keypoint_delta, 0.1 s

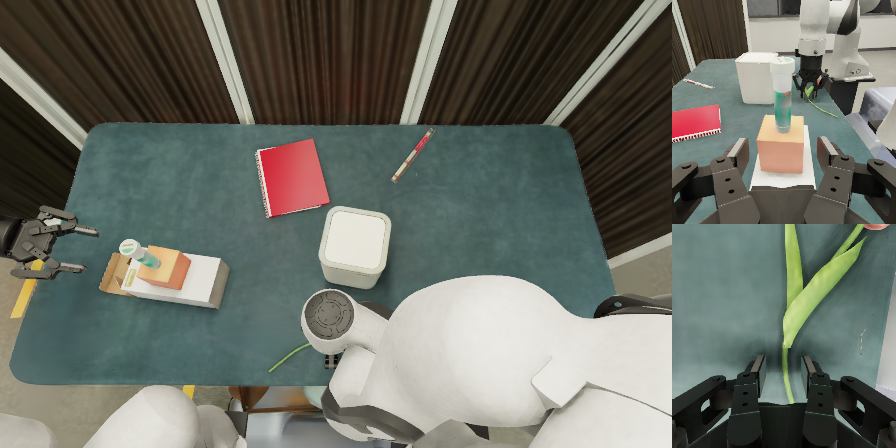R -13 839 80, -1 100 0, 0 0 -100, 33. L -483 651 223, 94 34 -9, -9 0 -100, 60. Camera 863, 0 92 39, 100 0 0

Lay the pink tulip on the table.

R501480498500500517500500483 L500500500500500496500500505
